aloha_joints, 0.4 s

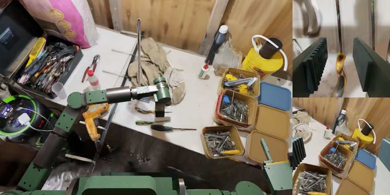R joints 152 22 -53 -131 125 97 32, 181 -478 417, 94 -3 -35, 9 -94 32, 86. L joints -9 115 6 -55 -103 82 12, 440 -139 54, -1 -8 -100, -100 3 0, 30. Camera 36 -49 1034, 43 -2 -90, 0 -100 2
[-0.156, 2.011, 0.103, -0.962, -1.806, 1.434, 0.211, 0.35, 2.657, 0.383, -0.921, -2.284, 2.175, 1.693, 0.556, 1.00]

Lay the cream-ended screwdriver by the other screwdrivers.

[-0.314, 1.926, -0.141, -1.218, -1.758, 1.715, 0.040, 0.35, 2.657, 0.383, -0.921, -2.284, 2.175, 1.693, 0.556, 1.00]
